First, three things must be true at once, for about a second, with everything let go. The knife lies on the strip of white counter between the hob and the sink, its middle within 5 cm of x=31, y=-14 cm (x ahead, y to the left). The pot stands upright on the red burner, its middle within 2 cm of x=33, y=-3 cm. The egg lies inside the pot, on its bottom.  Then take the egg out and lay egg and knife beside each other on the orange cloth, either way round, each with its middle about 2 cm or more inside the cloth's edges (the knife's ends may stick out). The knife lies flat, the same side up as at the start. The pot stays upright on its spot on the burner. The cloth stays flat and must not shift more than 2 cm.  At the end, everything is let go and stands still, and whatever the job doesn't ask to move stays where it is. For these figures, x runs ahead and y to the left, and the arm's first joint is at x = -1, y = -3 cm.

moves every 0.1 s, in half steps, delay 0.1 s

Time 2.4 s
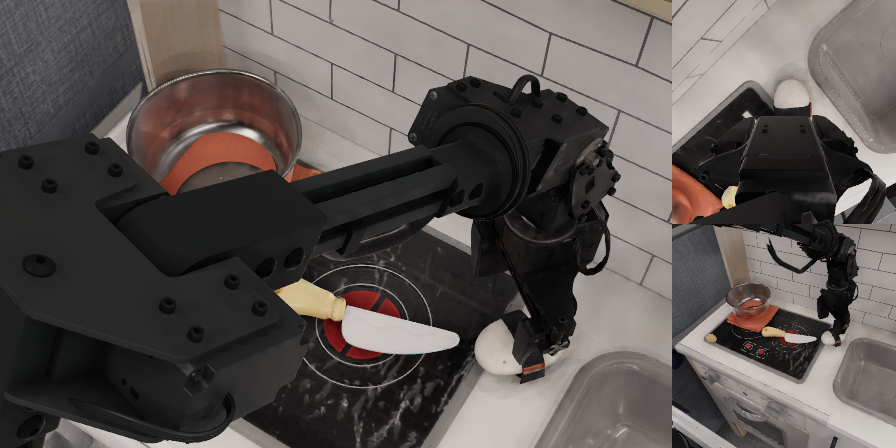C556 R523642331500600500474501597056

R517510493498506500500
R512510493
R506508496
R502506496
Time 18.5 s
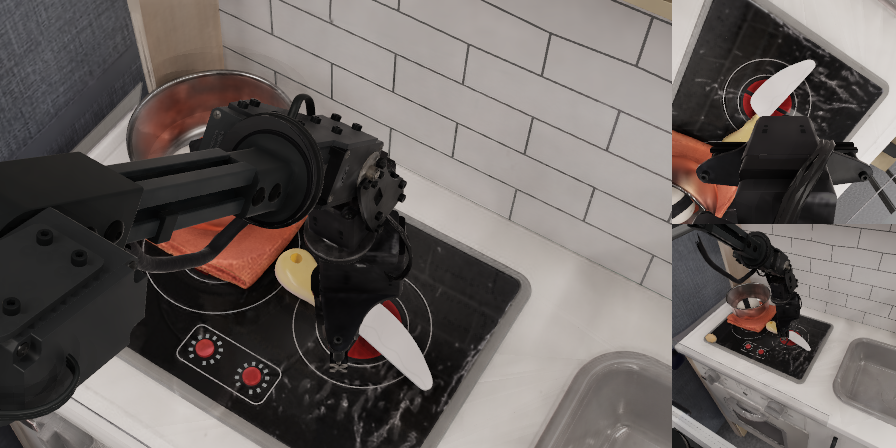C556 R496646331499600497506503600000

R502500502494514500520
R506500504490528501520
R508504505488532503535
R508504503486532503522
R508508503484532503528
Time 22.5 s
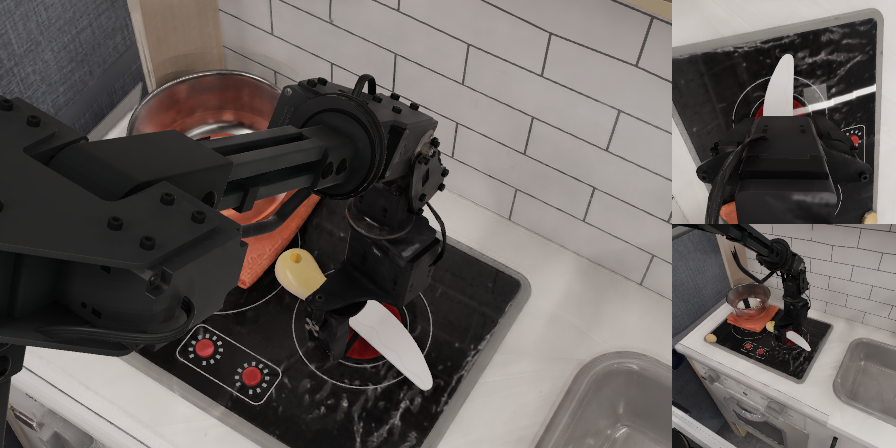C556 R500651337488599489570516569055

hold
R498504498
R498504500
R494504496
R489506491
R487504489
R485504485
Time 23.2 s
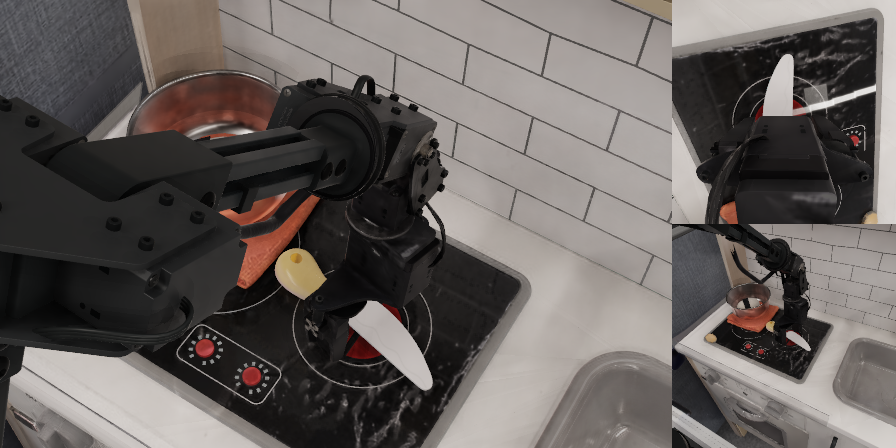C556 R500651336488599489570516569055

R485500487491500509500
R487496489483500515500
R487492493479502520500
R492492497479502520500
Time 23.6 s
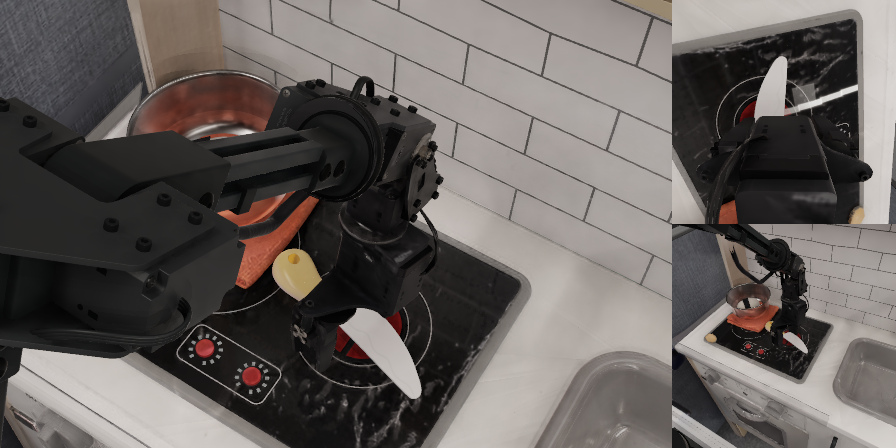C556 R497651334479596481569528567055

R494488496481504519500
R494486498483504517500
R494488496485504515500
R496486494485504515500
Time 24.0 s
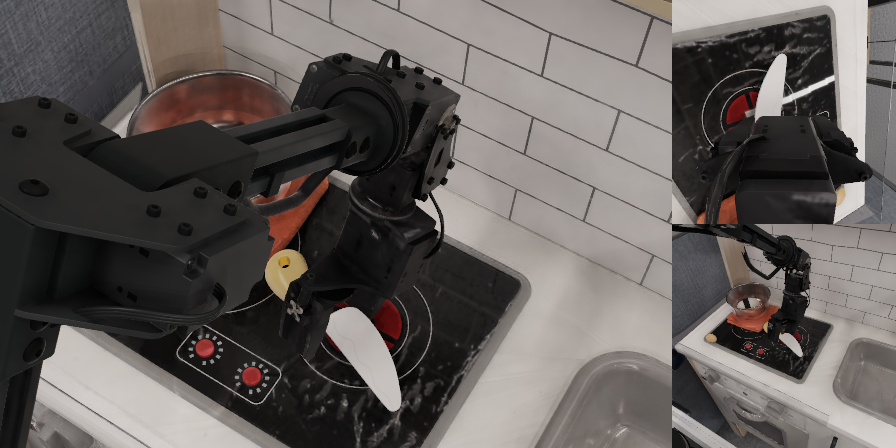C556 R495648333467589470565545561055

R493488492489506511500
R493488492492506507500
R489488489496504504500
R487488487
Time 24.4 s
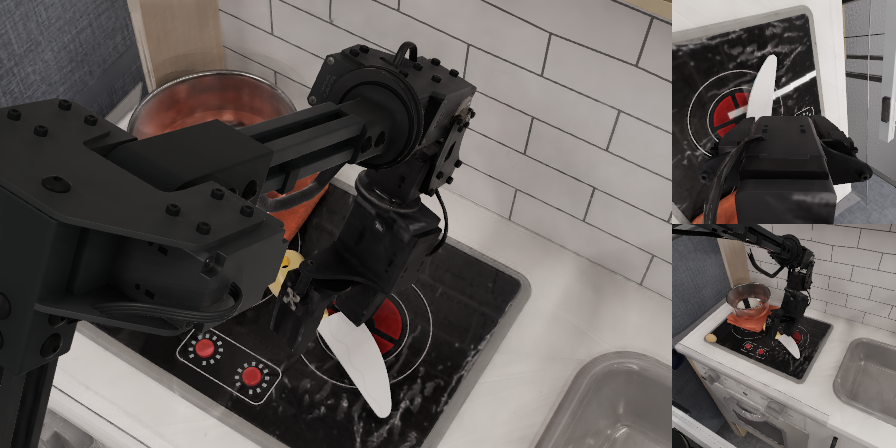C556 R494646332460585465564553555055

R481490483504500498500
R478494480506500494500
R479494482511500487500
R479496484513498485500
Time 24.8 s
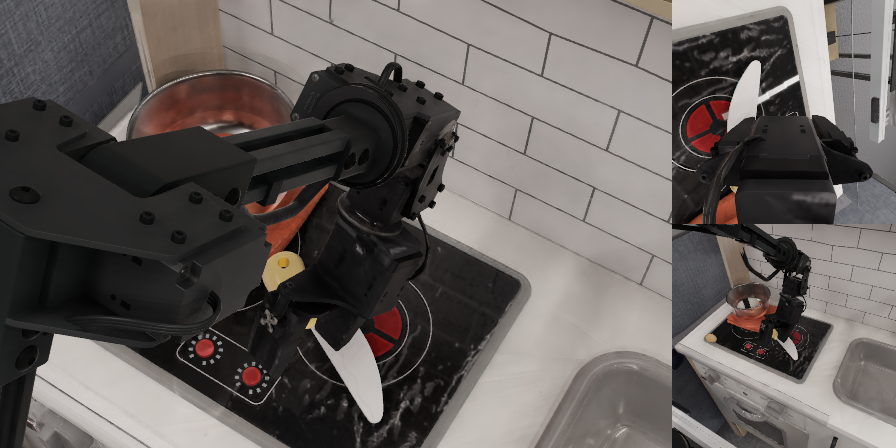C556 R490646327460585466566553554055

R485496487511498489500
R487496491511498487500
R487498493513498485500
R487496493515496485500
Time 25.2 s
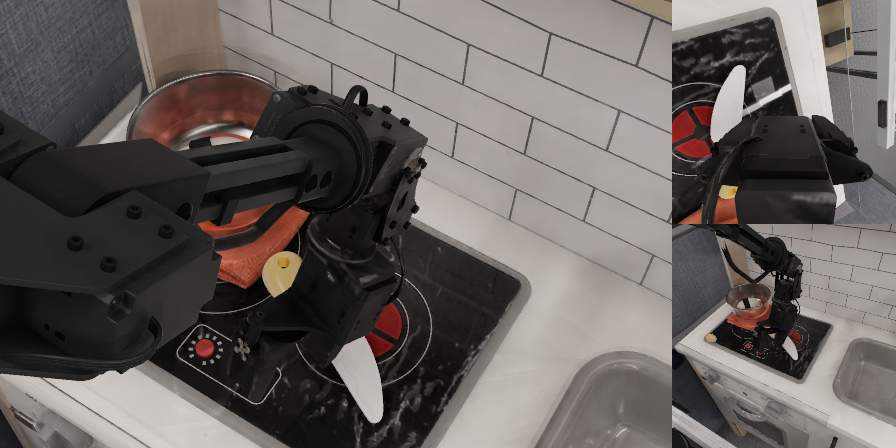C556 R488646324466590473570544556055

R490496495511496487500
R492492495515498483500
R492492495520496476500
R494490496515496483500
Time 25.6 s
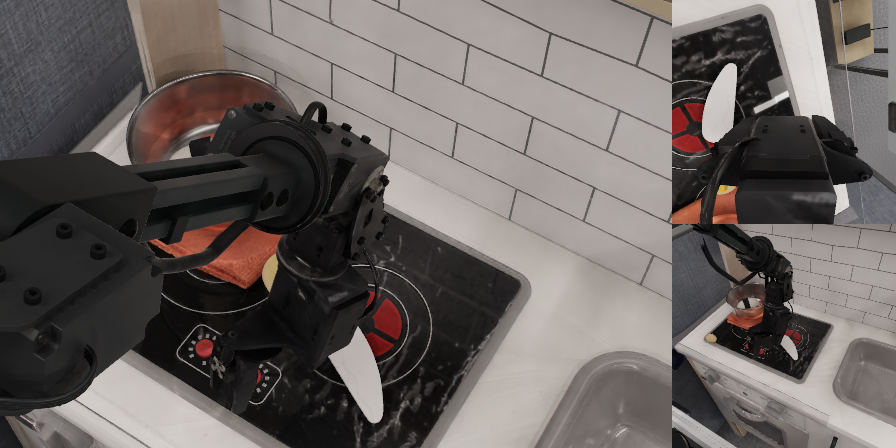C556 R486646323473594480574534559055

R496492500505496492500
R500498502502496496500
hold
hold
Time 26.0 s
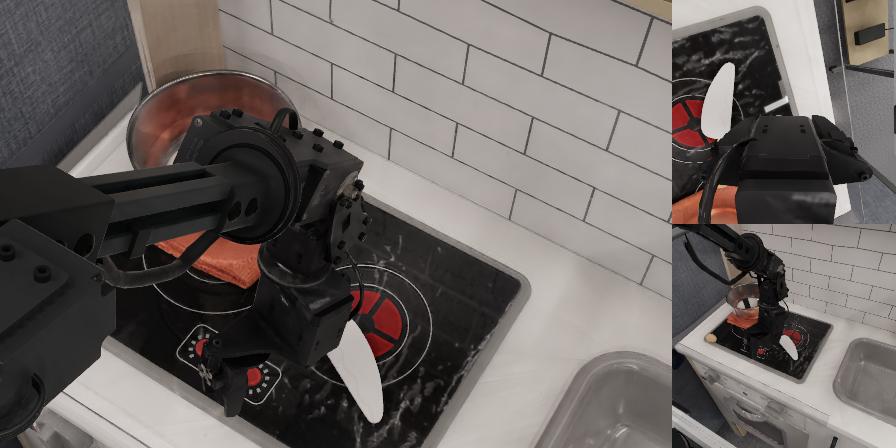C556 R486645323477596483575529560055

R505498516504496494490
R510500531506494494490
R514502547506494494494
R518504557505494492500
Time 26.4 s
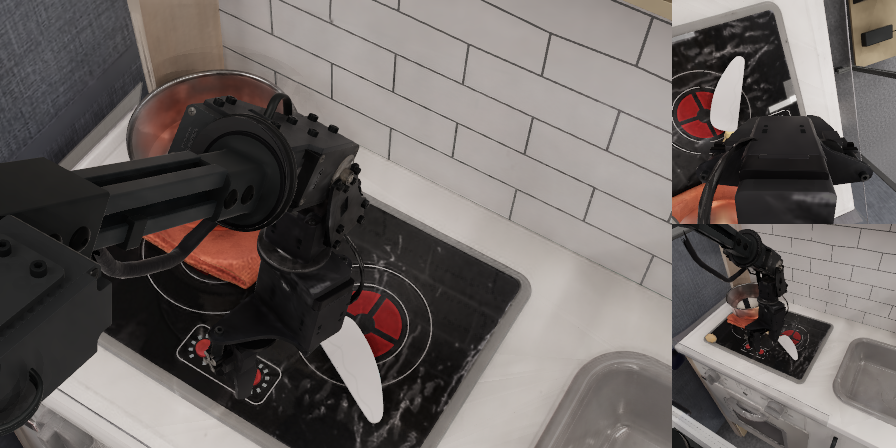C556 R488643328482597487574523563046

R511508535502496496500
R506512528502494498500
R510514529502496496500
R511514533502496494500
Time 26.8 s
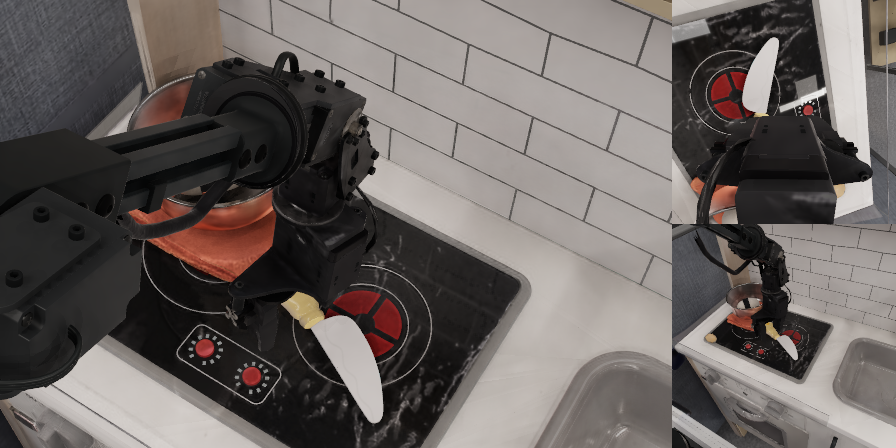C556 R490644335485598488574519565046

R506512522
R503516512
R503518510
R505520510
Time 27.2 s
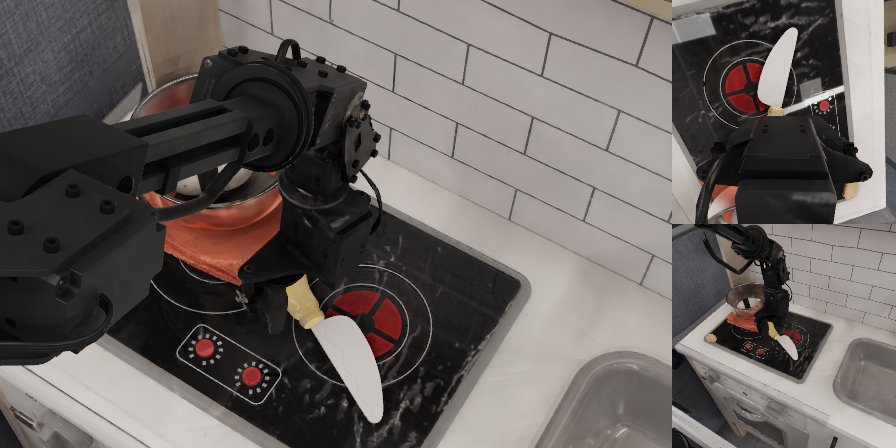C556 R491646337486598488573518565046

R503520508
R502512506
R500512504
R502516504
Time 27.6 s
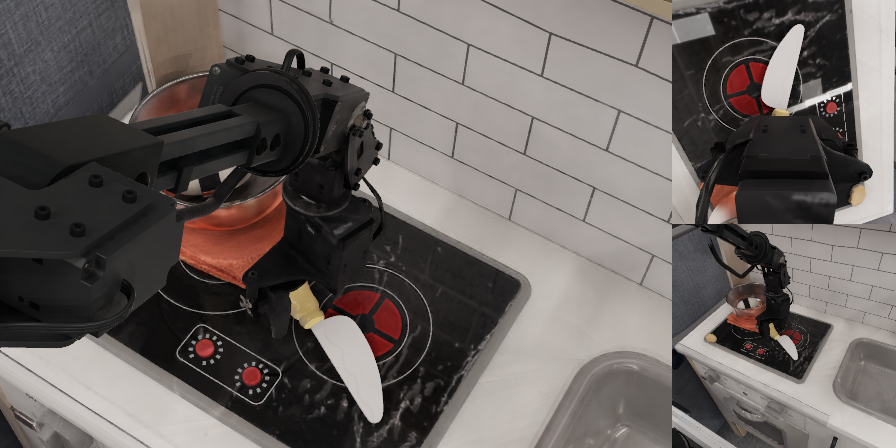C556 R491649338486598488573518565046

R500516502
R500512502
R500506500
R500504500
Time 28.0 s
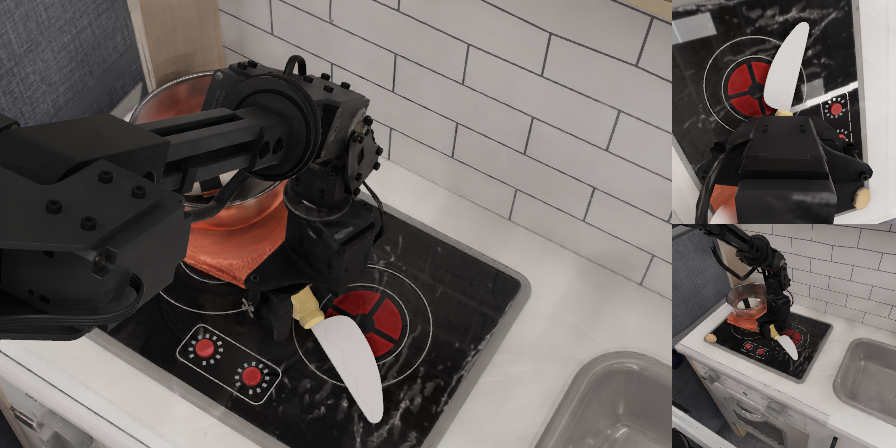C556 R491650338487598488573518565046

R500504502
R500504502
hold
hold
hold
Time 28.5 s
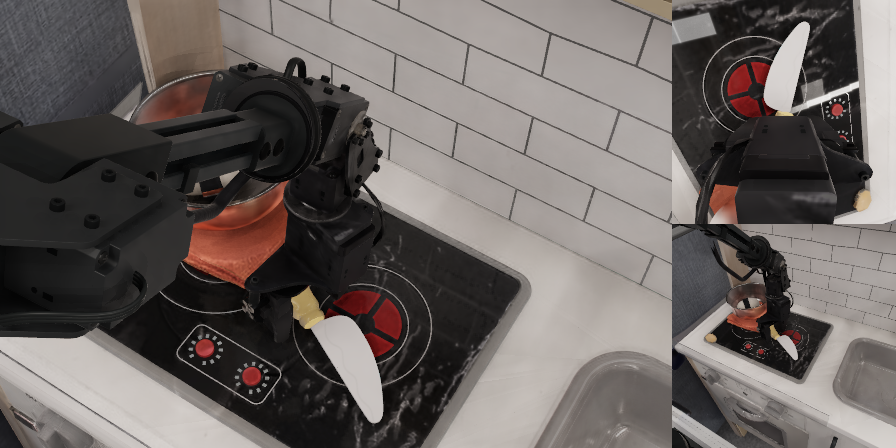C556 R491651338487598488573518566046

hold
R494498496
R487496493500500502500
R485494491
R485496489
R485494485
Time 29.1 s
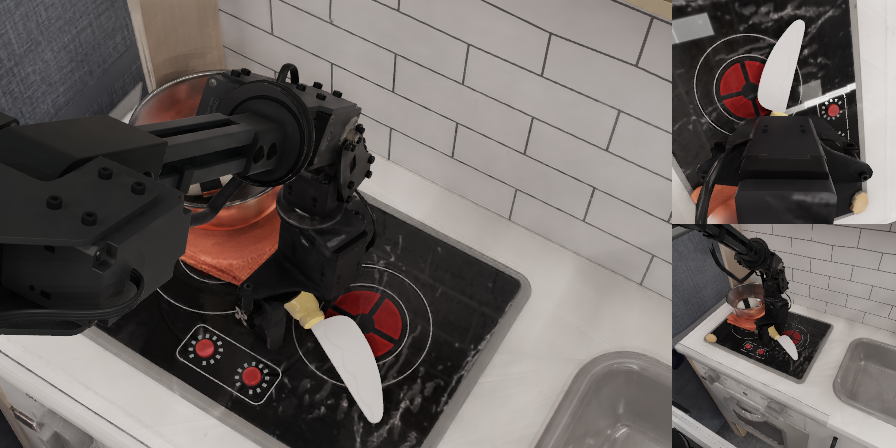C556 R490651337487598487573518566046

R481490483
R481486483
R483484485
R485482485
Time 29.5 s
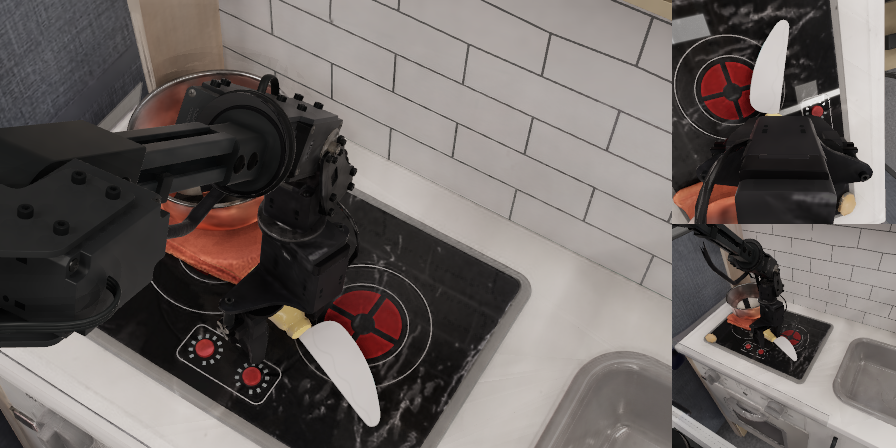C556 R487651335486598486572520566046

R485482487
R485484487
R483484487
R483486487
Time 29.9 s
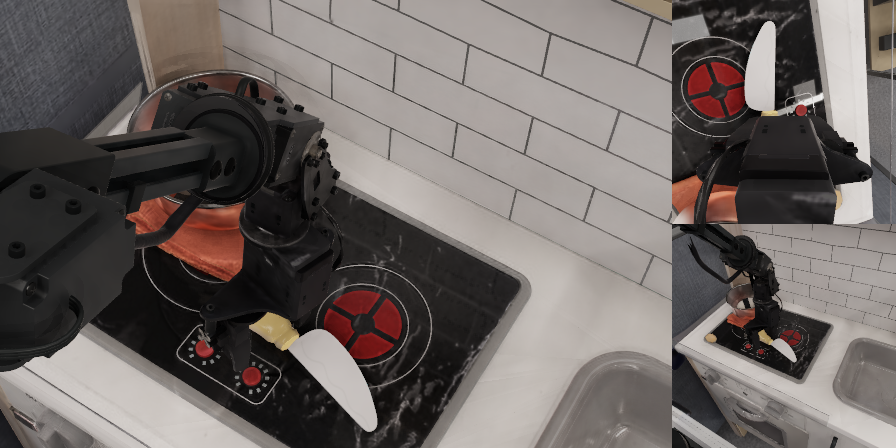C556 R484648332486598485572520566046

R485486487
R483490485
R483492485
R481494485
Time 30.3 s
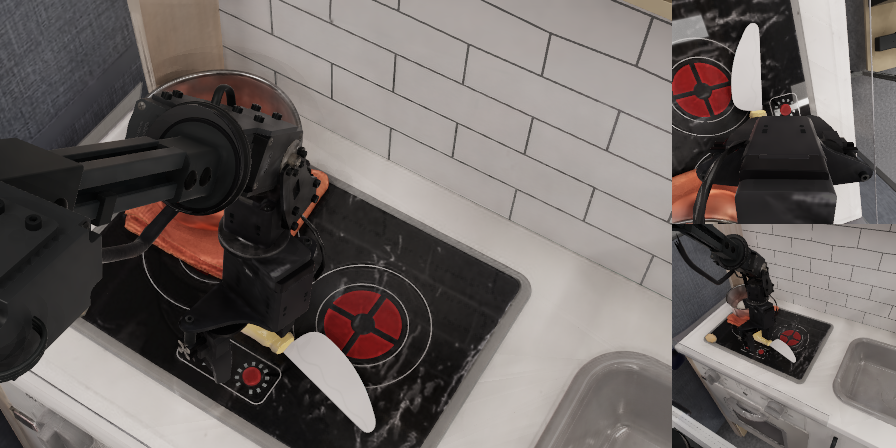C556 R482647329486598485572520566046

R481494485
R481496485
R481498485
R487498489
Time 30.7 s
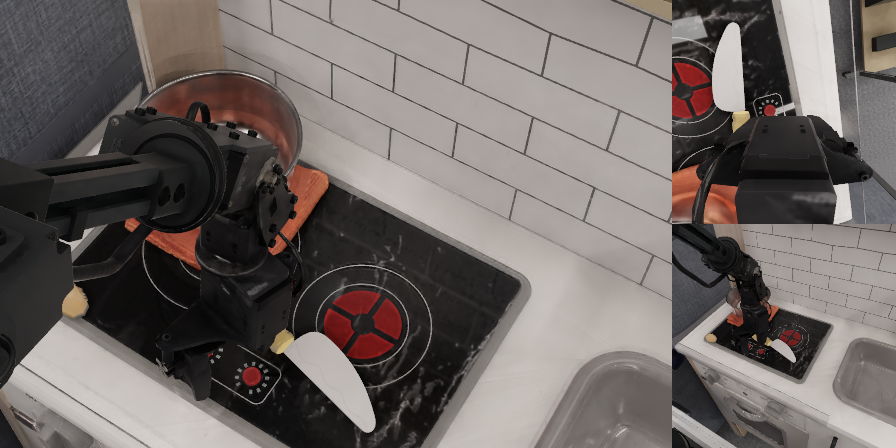C556 R479647326487598485572520566046

R487496489
R487494491
R487494491
R487488491
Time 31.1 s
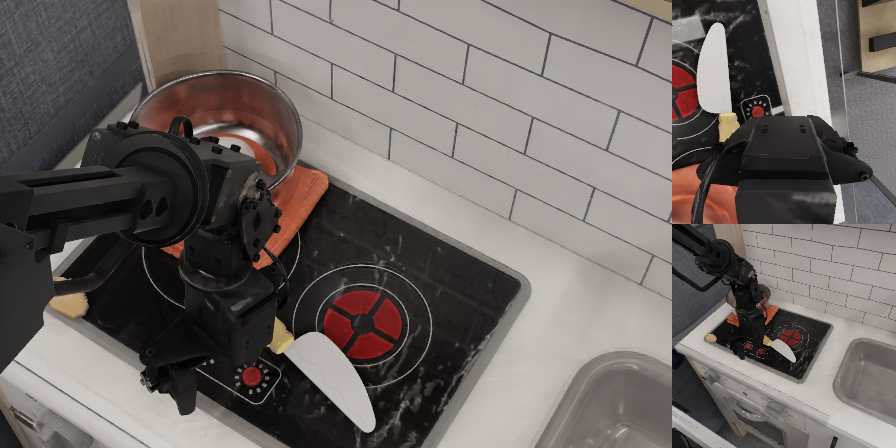C556 R477647324486598485572520566046

R487482489
R489486493
R492490497
R494496496
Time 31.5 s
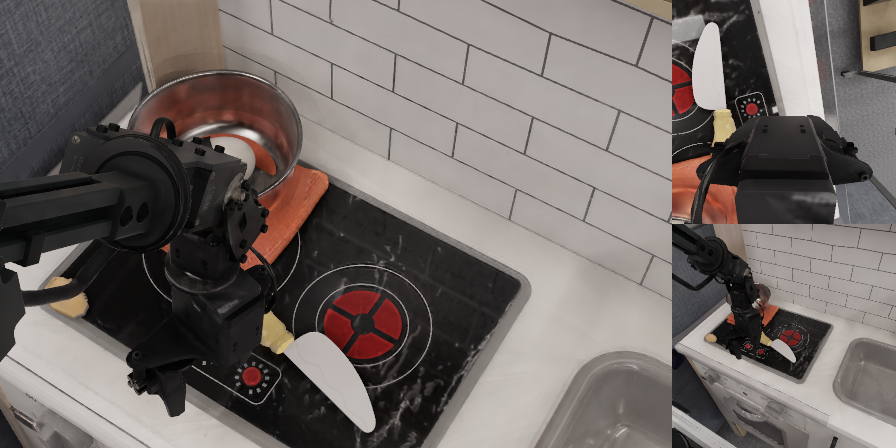C556 R476646324487598487572518567046

R496496496
R496496494
R496496494
R498496498
hold
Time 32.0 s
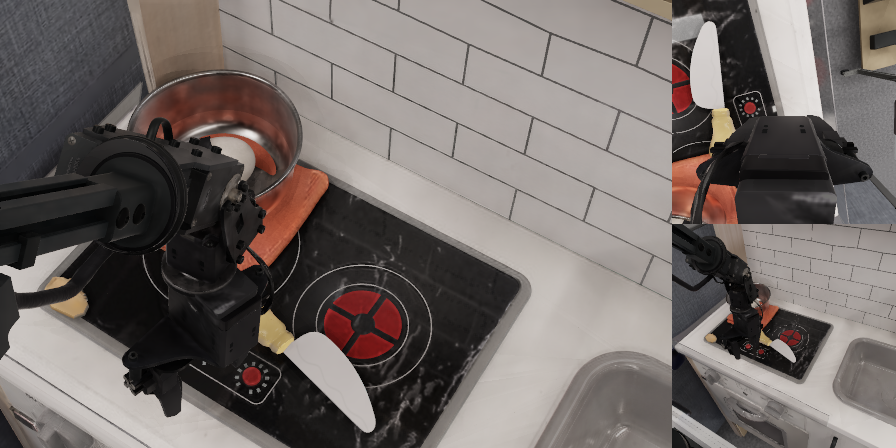C556 R476645324487598487573518566046

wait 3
R507500514504504498500
R514500529508508493500
R521502539507510491500
R523504544509510489500
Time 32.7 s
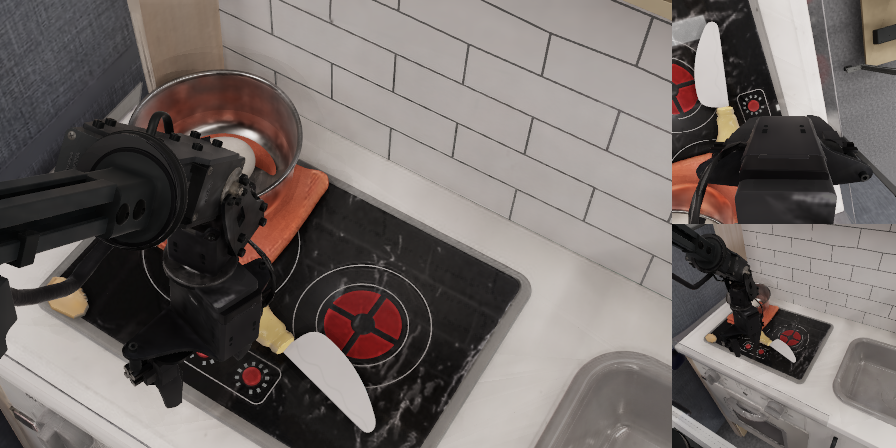C556 R477644327488599492577514563046

R521506541509508489500
R516508531505504492500
R514508527506502494500
R512510523504502494500
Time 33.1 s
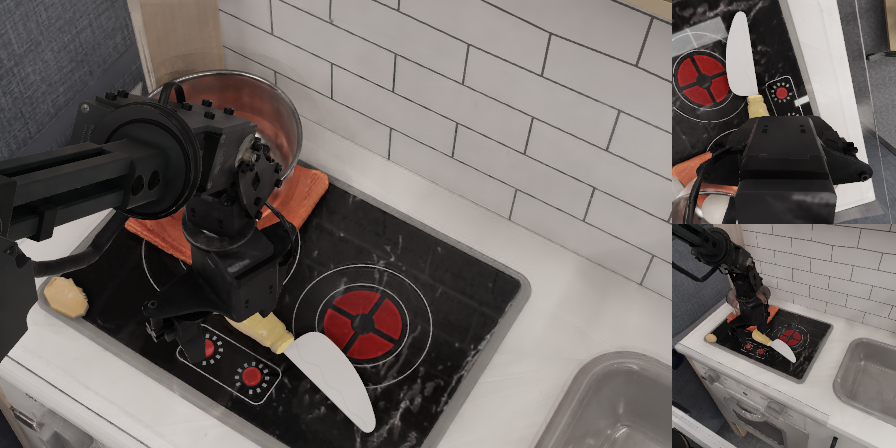C556 R480644333493600497581508558046

R511510519504502494500
R509508519504500494500
R509508519504500494500
R509508519504500494500
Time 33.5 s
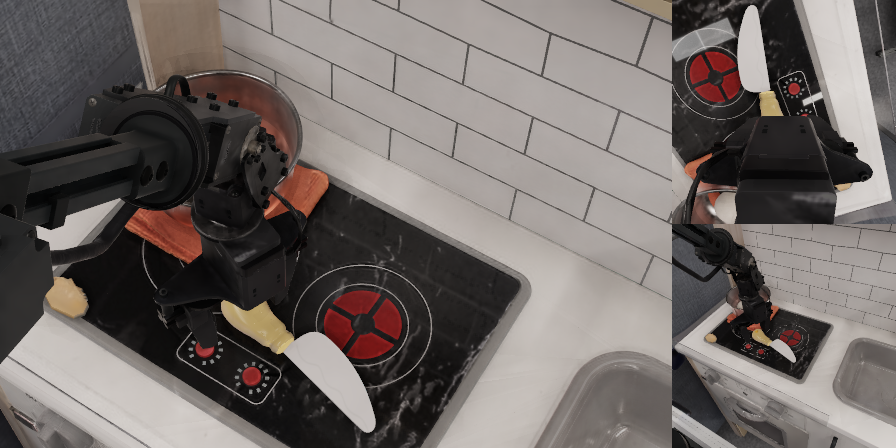C556 R482645335495600499582505557046

R507506517
R505504512
R503504508
R502504506
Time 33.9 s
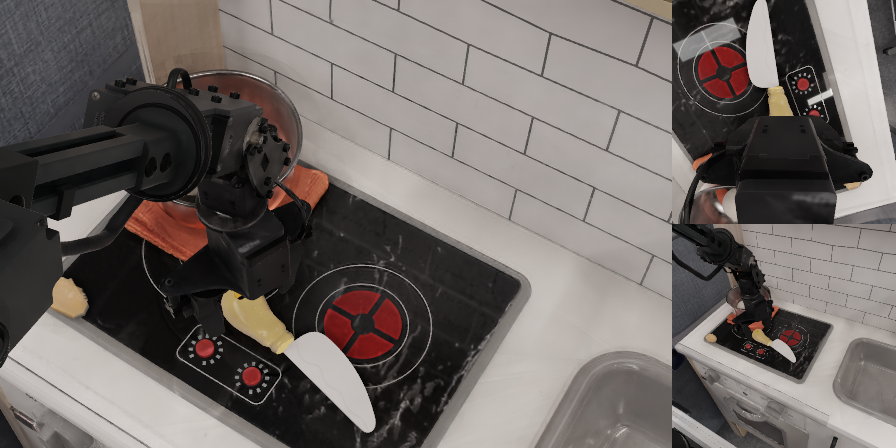C556 R482645337497600500583503556046

R502504506
R502502504
hold
hold
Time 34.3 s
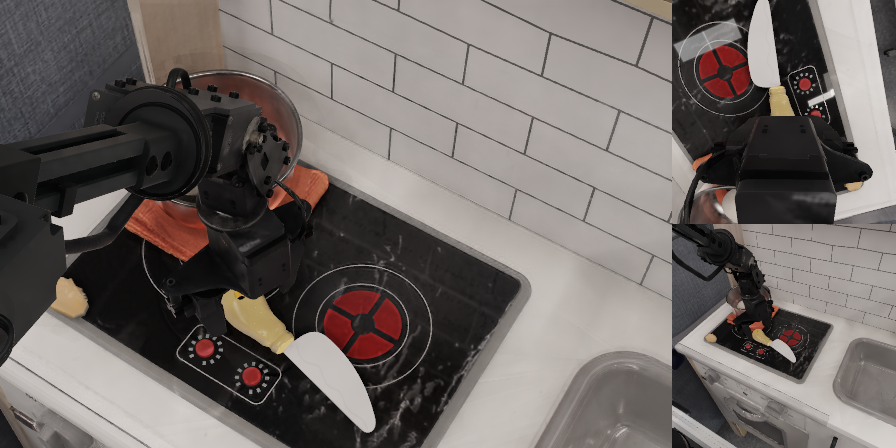C556 R483646337498600500582502557046

hold
R500514502500502500500
R500524504
R498530498
R498528496
R498522494
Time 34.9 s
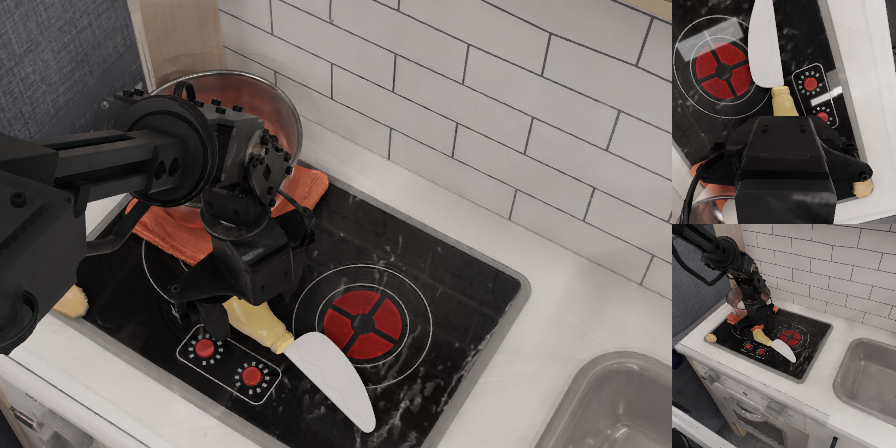C556 R483650339498600502583500556046

R500518494
R498512494496500500460
R498506494498500500460
R498502494498500500467
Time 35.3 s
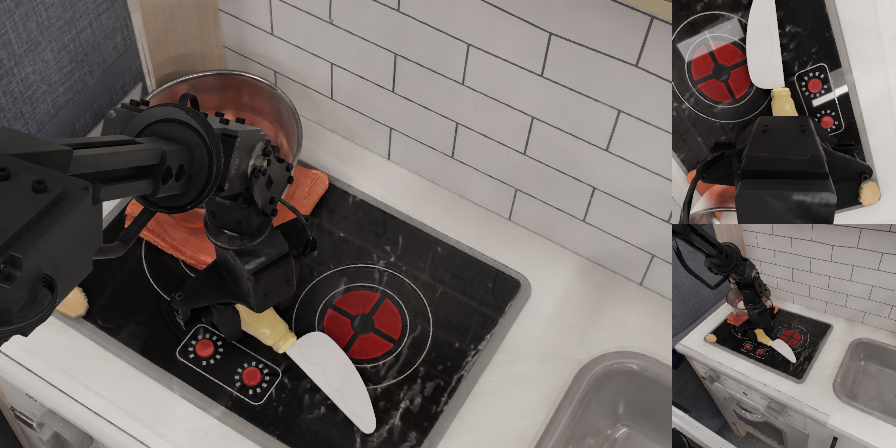C556 R483652339499600501583501556028

R498504494498500502472
R498502494498500502472
R498502494498500500472
R498496496
R500488498
R500476500
R502468502
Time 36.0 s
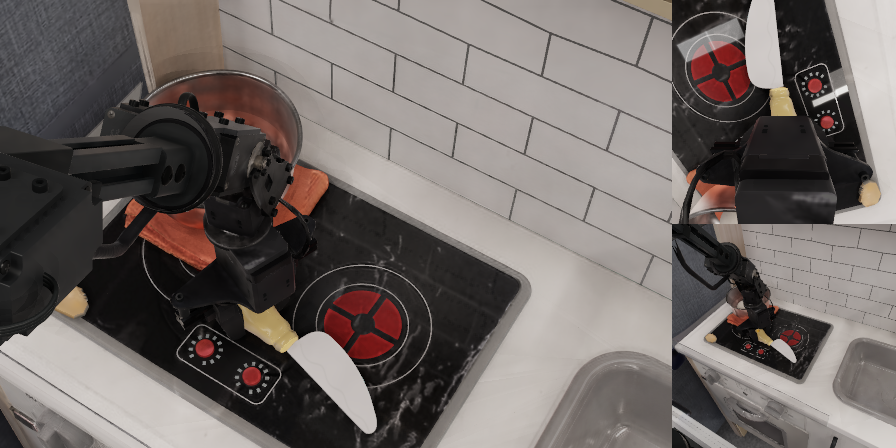C556 R483652338498600500583501556028

R502462502
R504458506
R503470508
R502482504
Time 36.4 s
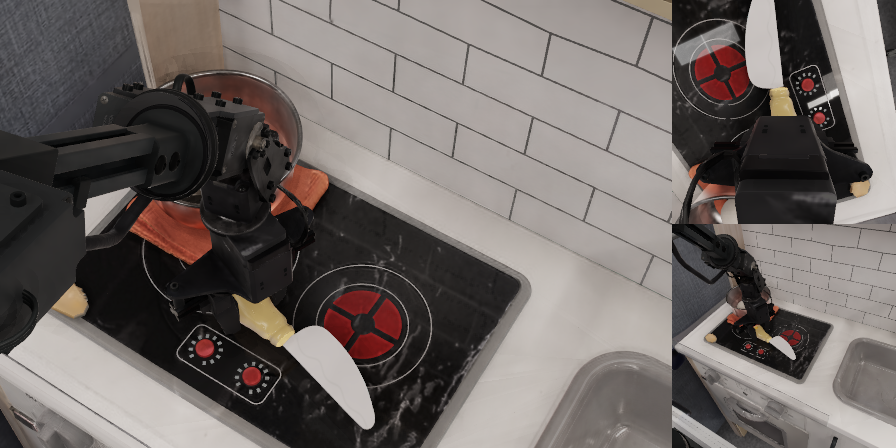C556 R483647338498600499583503556028

R502490502
R502490502
R502490502
R502490502
R502492504
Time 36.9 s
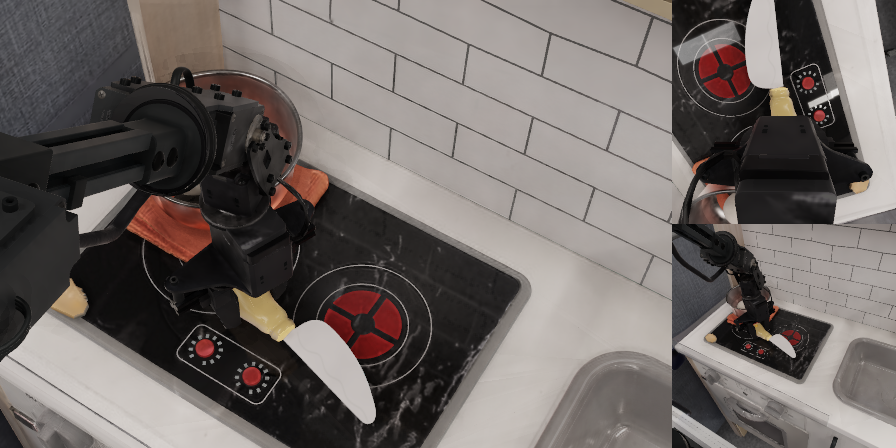C556 R483647338498600499583502556028

R502496502
hold
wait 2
R506502498500486500490
R512502495500470500490
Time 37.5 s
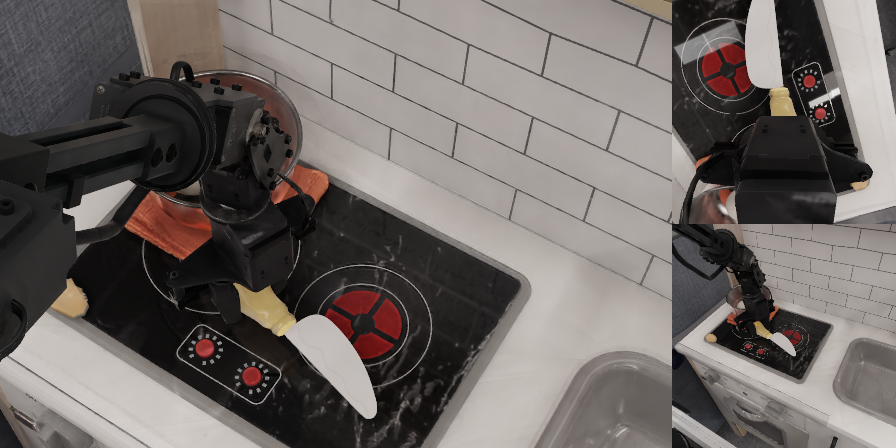C556 R483646338498600499581502559028

R516502497500464500490
R520504494500464500490
R520504494502466500490
R522506494500468500490
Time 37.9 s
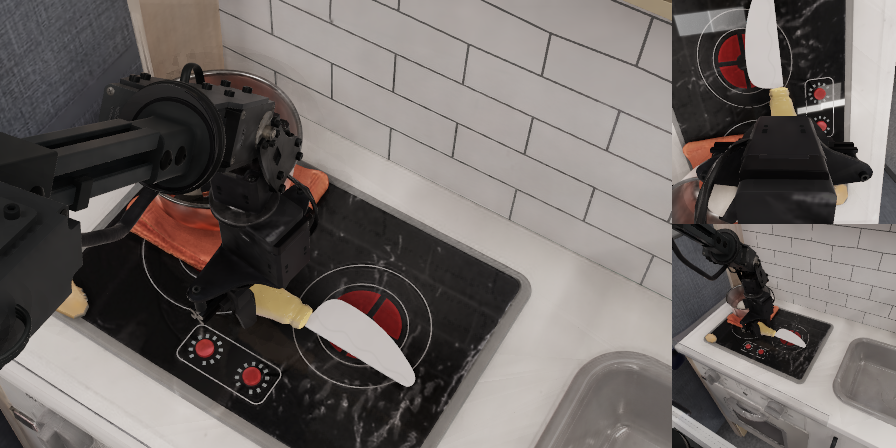C556 R485646338498600498561502580028

R520506494500466500490
R520506494500466500490
R522508494502468500490
R522508496502468500490
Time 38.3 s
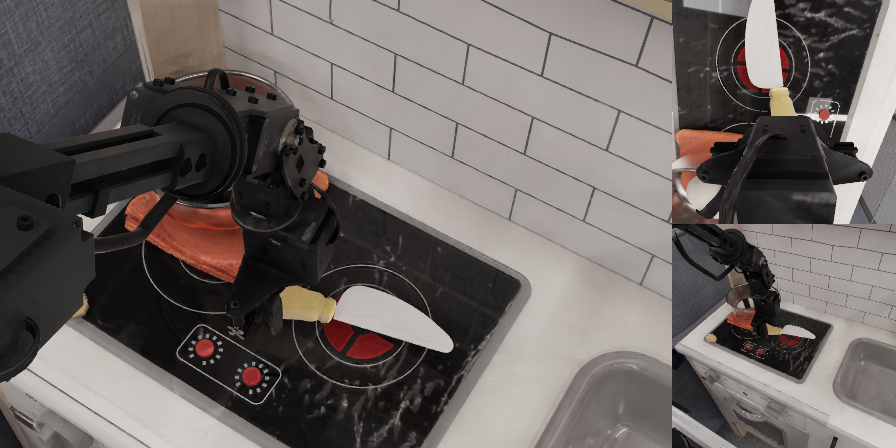C556 R487646336499600498537502593028

R522508494500466500490
R520508494500466500490
R520508494500466500490
R520510494500466500490
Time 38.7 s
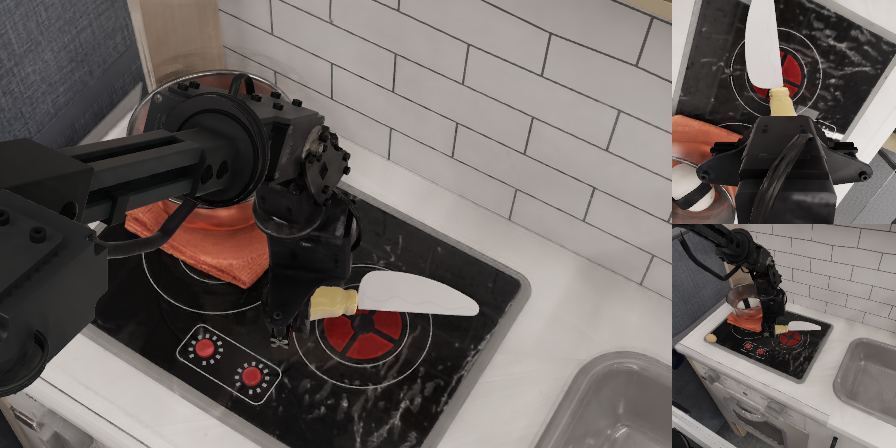C556 R490646335499600498511502599028

R522512494500468500490
R522512494502468500490
R522512494502466500490
R522512496502466500490
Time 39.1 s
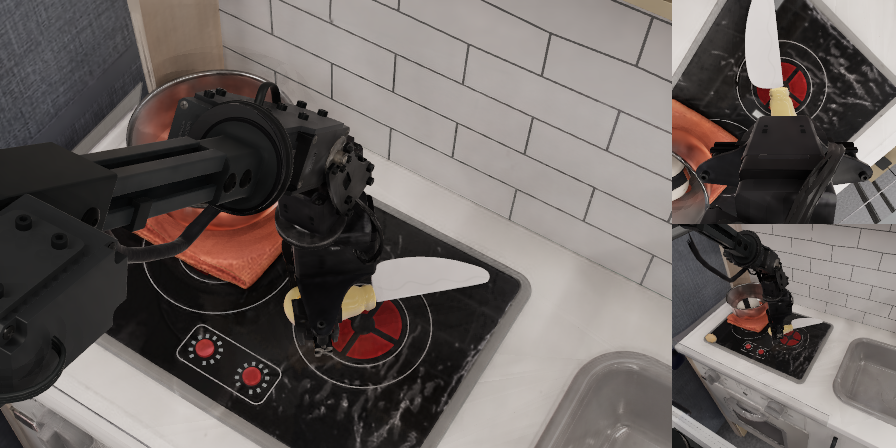C556 R493646333500600498484502599028

R520514496500468500490
R520514498502468500490
R520514498502466500490
R520514496502466500490
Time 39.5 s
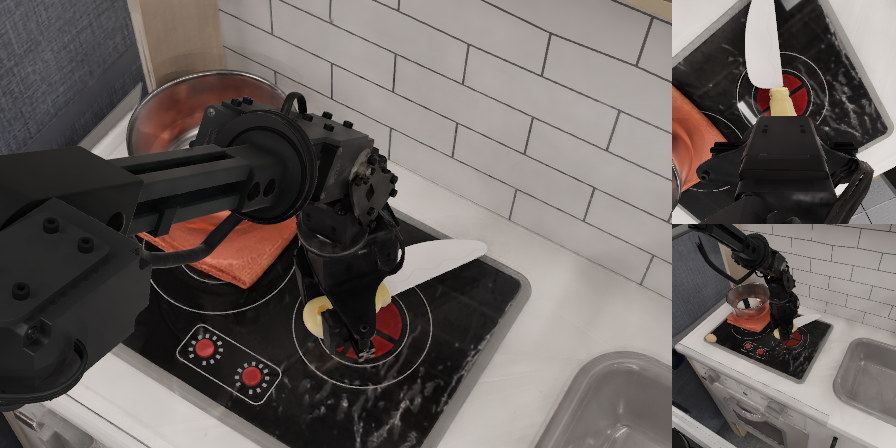C556 R496648332501600498459502591028

R518516497502466500490
R516518497500468500490
R512524499502472500490
R508526499502476500490
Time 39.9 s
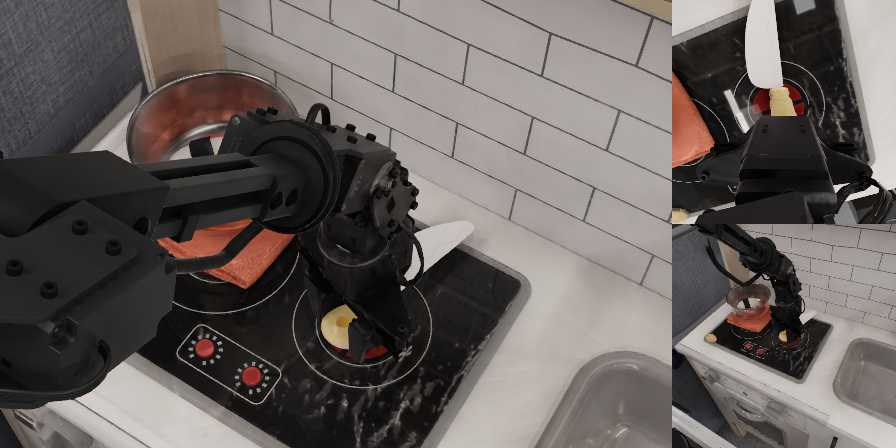C556 R498650331502600499437502578028

R504522500500486500490
R502514498500498500518
R502510500502500500518
R502508500502500500516
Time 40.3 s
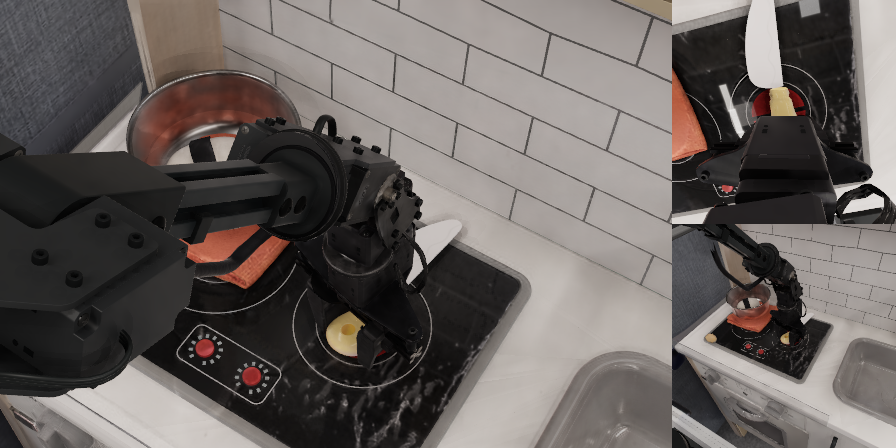C556 R499651331502600499433502574043

R504508500
R504508500
R502506498
R500504498
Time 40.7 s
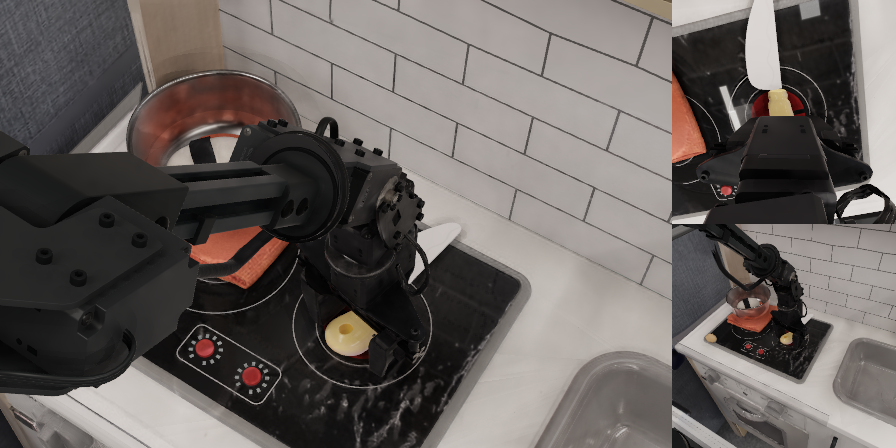C556 R499652331502600499433502574045

R498498502509492491500
R496492502517486485500
R492488499523482480500
R492486501524480478500
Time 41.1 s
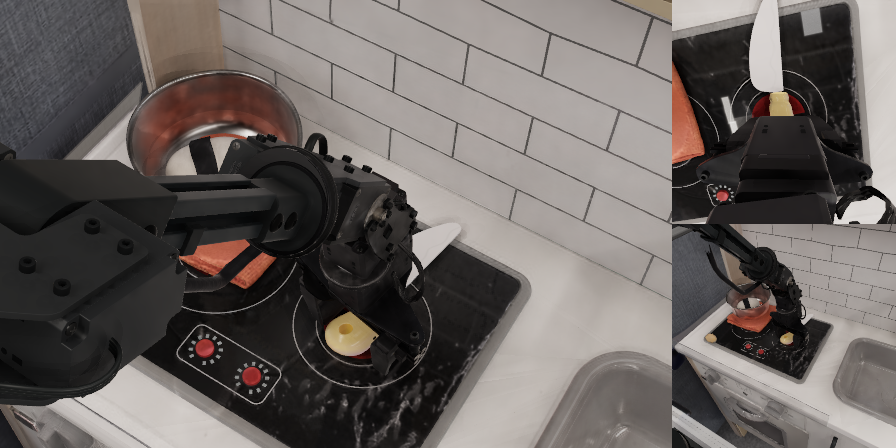C556 R499652332510599510429500570045

R492490501526480476500
R494494498526480478500
R492494499526488478500
R494496498529500480500
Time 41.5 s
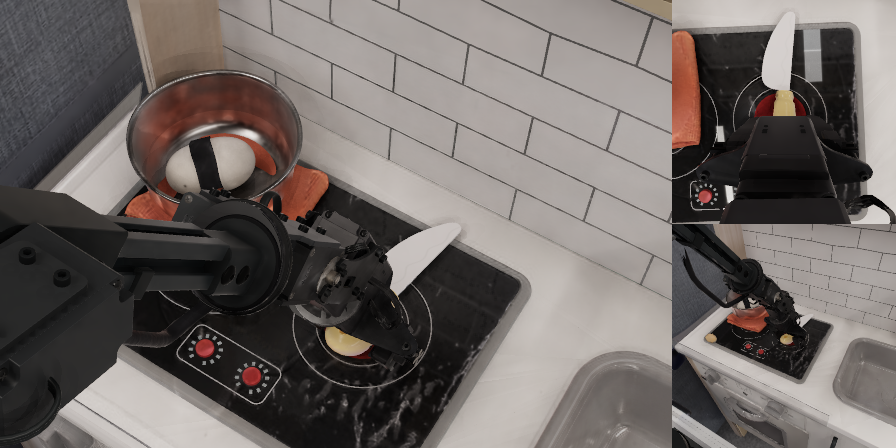C556 R500652332525592531421501561045

R494494500531498480500
R492496499530498478500
R494496496530502478500
R494498498531502480500
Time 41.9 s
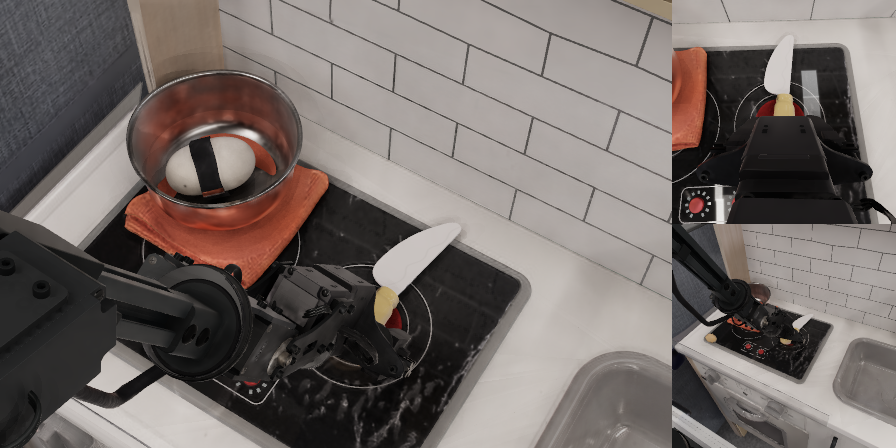C556 R500651332540577550421501562045

R492498503533498479500
R490500499531496480500
R490508497527498482500
R490510497527498484500
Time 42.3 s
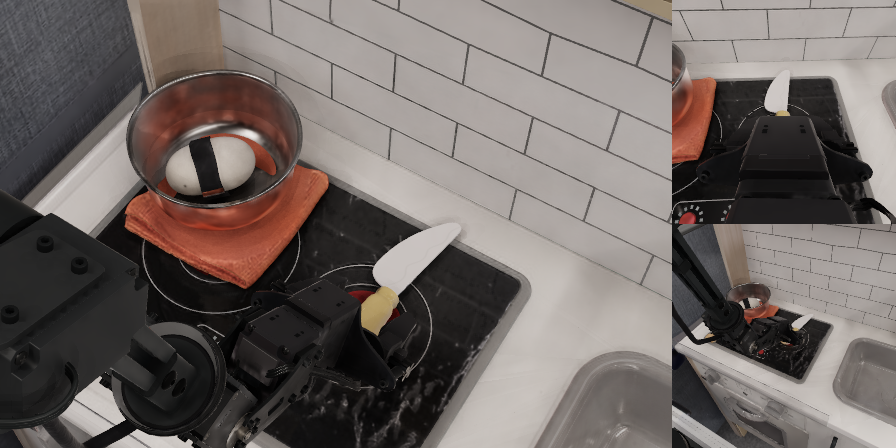C556 R501648334552553567421500562045

R490512497527498484500
R490514497525498484500
R488516497512498493500
R488514497
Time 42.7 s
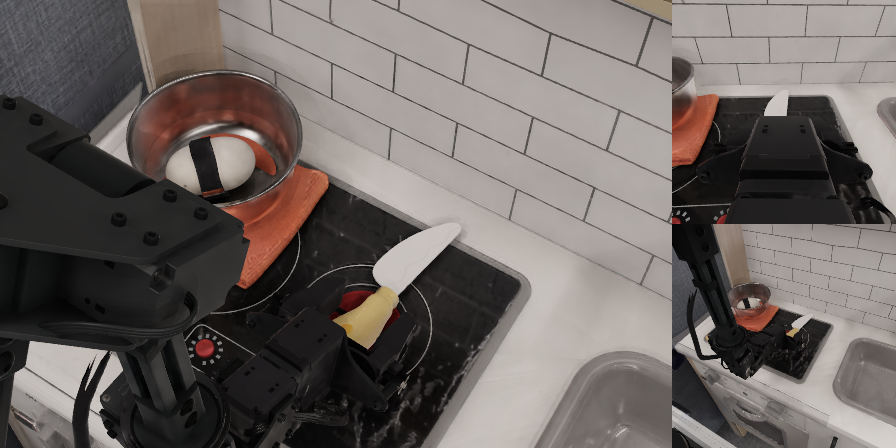C556 R501649333558534574421499561045

R492504501
R492502503
R494502502
R494500502
R496502500
